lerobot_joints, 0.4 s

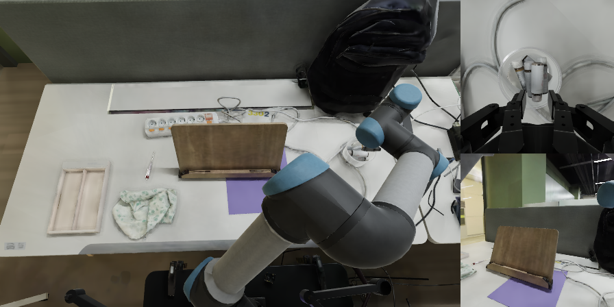R joints -229 -52 77 -119 -94 50, 564 -479 146, -1 -9 -100, -99 16 0, 30. Camera 152 40 1021, 41 -2 -91, -4 -100 0
{"j1.pos": -229.4, "j2.pos": -51.9, "j3.pos": 77.4, "j4.pos": -119.1, "j5.pos": -94.0, "j6.pos": 49.6, "grip.pos": 35}

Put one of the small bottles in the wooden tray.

{"j1.pos": -229.2, "j2.pos": -51.5, "j3.pos": 78.6, "j4.pos": -120.8, "j5.pos": -94.2, "j6.pos": 50.3, "grip.pos": 35}
